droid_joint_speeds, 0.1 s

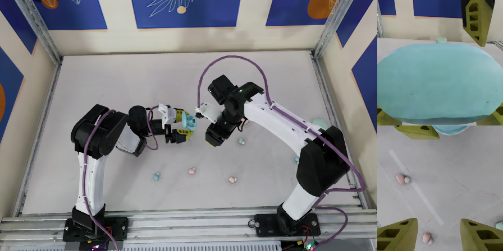R joints 35 95 79 -63 -13 -18, 260 -84 134, 2 29 -96, 82 -56 -15, 38. L joints -23 125 45 78 62 0, 330 -2 95, 8 -100 -3, -100 -8 4, 58. Camera -179 -1 959, 51 0 -86, -2 -100 -2

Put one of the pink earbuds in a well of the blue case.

[0.34, -0.18, -0.32, 0.09, 0.50, 0.86, 0.60, 0.00, 0.00, 0.00, 0.00, 0.00, 0.00, 0.47]
